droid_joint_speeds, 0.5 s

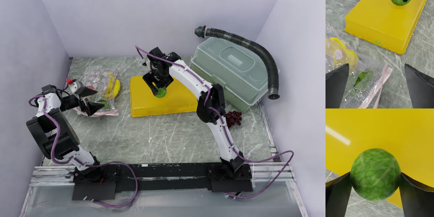R joints 38 135 132 -66 -2 -2, 399 14 115, 26 26 -93, 66 -75 -2, 70. L joints 31 89 58 -53 79 83, 311 302 170, 51 -84 -19, -85 -52 2, 87. Camera -206 22 942, 51 -2 -86, -2 -100 1

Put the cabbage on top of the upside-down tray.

[0.00, 0.04, -0.02, 0.02, 0.00, 0.01, 0.67, 0.00, 0.00, 0.00, 0.00, 0.00, 0.00, 0.00]
